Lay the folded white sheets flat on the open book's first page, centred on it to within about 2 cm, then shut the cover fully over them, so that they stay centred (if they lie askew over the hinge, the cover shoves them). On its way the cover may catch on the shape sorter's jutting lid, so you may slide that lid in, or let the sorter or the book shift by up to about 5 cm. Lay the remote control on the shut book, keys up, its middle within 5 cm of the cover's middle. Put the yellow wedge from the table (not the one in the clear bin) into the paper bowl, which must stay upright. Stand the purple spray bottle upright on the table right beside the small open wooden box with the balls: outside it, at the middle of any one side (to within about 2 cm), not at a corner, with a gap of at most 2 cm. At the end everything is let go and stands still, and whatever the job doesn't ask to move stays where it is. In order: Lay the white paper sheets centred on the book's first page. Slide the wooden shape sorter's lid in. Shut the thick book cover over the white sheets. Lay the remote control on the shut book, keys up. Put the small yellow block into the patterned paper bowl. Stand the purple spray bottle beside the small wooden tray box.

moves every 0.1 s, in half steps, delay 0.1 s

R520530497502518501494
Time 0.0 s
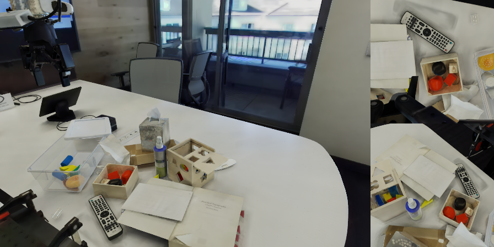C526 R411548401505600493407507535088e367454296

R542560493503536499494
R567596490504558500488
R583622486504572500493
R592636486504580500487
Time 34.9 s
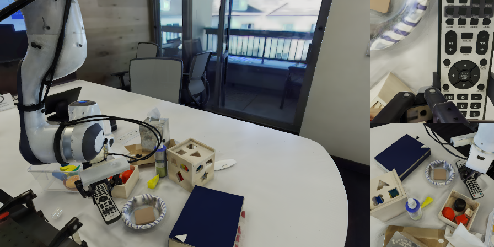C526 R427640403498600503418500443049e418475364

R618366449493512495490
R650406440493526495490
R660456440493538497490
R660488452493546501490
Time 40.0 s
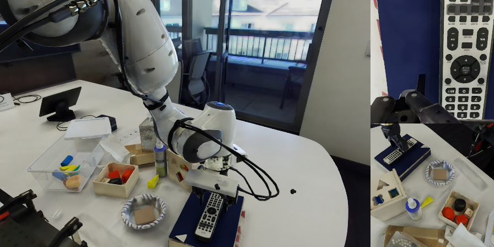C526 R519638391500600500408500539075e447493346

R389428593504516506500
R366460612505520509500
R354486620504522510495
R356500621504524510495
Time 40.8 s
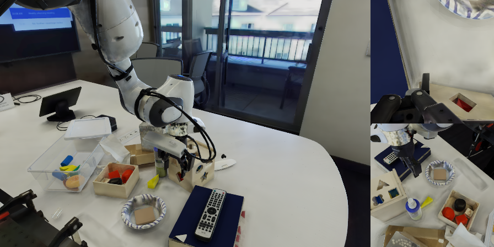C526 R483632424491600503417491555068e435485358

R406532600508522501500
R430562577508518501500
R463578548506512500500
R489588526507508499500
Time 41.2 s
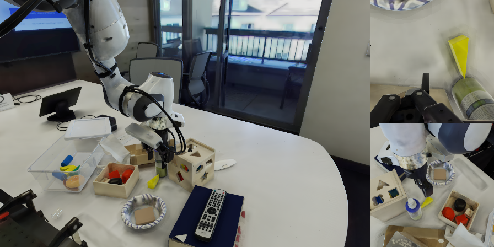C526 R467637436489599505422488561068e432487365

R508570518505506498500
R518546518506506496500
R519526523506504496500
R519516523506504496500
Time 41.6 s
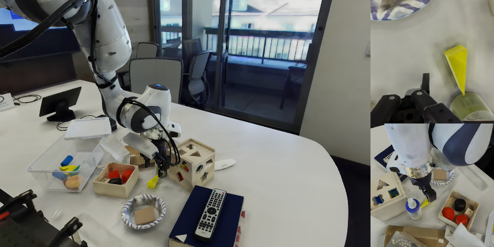C526 R467643435488599505422488562068e433491367

R515512521506504496500
R513514520504504495500
R510514517
R506512511
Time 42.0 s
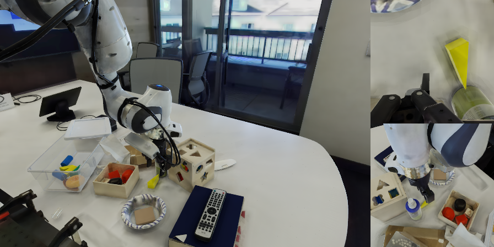C526 R469644437490599507423488563068e433493368

R503508508
R501504503
hold
R501498498
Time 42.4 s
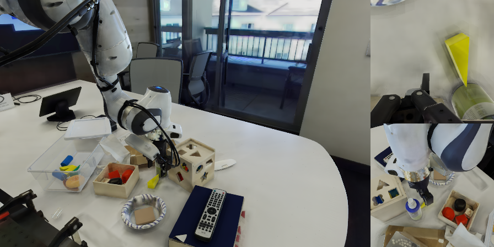C526 R469645438491599507423488563068e433494369

R501496498
R499496497
R499496497
R499496497
R499498497
R499496497
R499498497
R499498497
R499498497
R499498497
R499498497
R499498497
R499498497
R484510485499496502500
R471524471499494502500
R465548469499492502500
R466566473502492501500
R477568487503492499500
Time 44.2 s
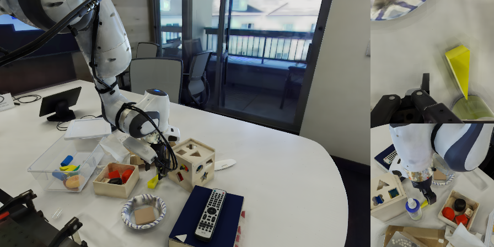C526 R465649435489599506423488562068e433495370

R486564497503494497500
R495550502503494497500
R500538506503494497500
R505526509502494496500
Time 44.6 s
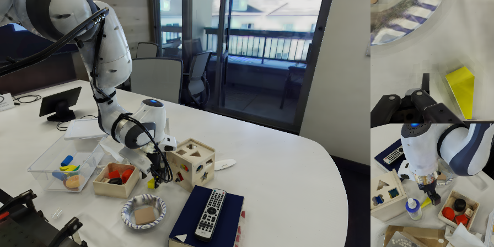C526 R462656433489599507423487562068e435499371

R506518511502494496500
R508516512502492496500
R509516510502492496500
R507516509502494496460
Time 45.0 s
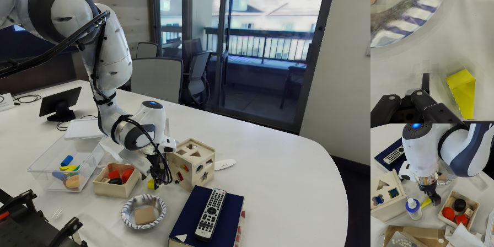C526 R462656433489599507423487562068e435499371

R507518509502494496460
R506516507501494498460
R504512506501496498460
R503508503501498498460
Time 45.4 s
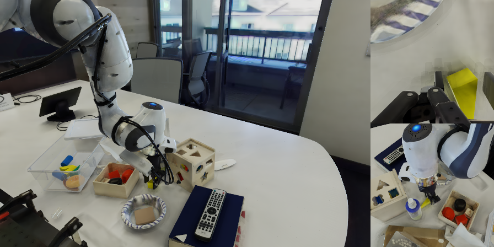C526 R463658434490599507421488560035e435501372

R504502502500500500465
R500498500500500500474
R498498499500500500476
R499498497500500500476
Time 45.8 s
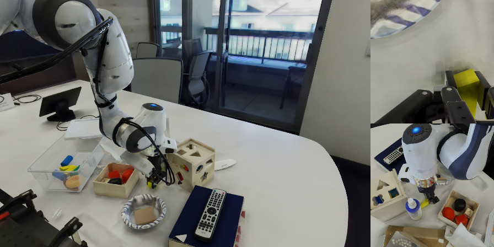C526 R464658434490599507421488560024e435502372

R499498497500500500476
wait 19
R498460499
R498424499
R498390469
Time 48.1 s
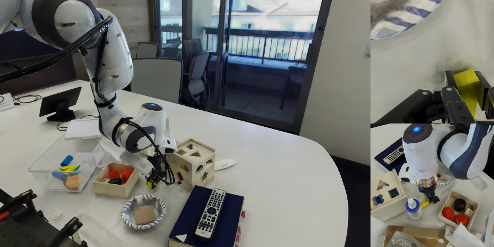C526 R464656434491599508421488560024e434498371

R493370437
R485400382
R478438340498500506490
R474474319498500506490
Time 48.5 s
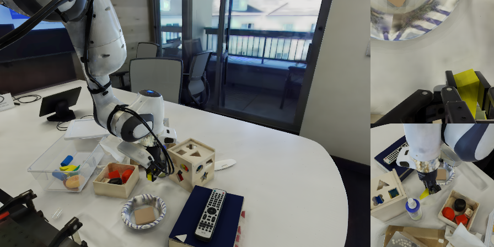C526 R465643422492599507420490560024e433487363

R475496317
R477524355
R482542391
R488552443
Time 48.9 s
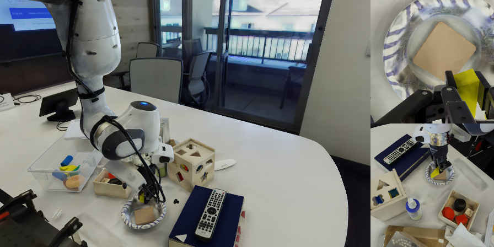C526 R461646395490599506421489560024e436482354

R497560481
R504556506
R510548517
R518534520
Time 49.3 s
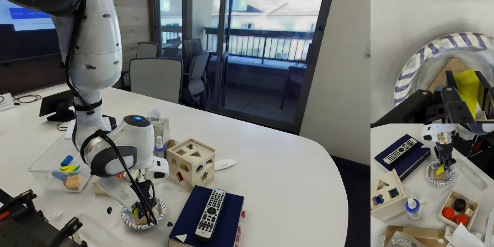C526 R458652390490599506421488560024e439485352

R521524522
R524518521
R522514520
R520514519
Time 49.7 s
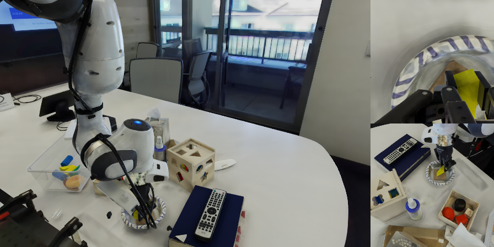C526 R459653391490599506421488560024e441487353

R520514519
R517514516
R511512511
R504508506
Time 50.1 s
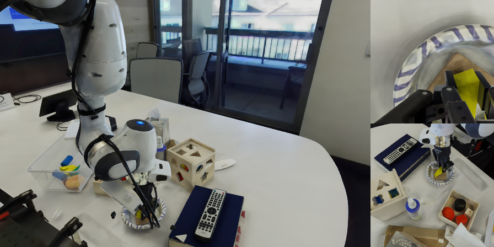C526 R461655393490599507421488560024e441489354

R501504503
hold
R498496499
R498494499
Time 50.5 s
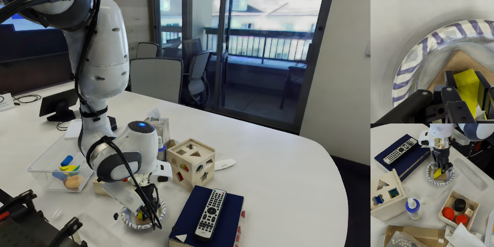C526 R461655393491599507421488560024e442490354

R499494497
R499494497
R499494497
R499494497
R498494499
R498494499
R498494499
R498494499
R498496499
R497496497
R495498496
R495498496
hold
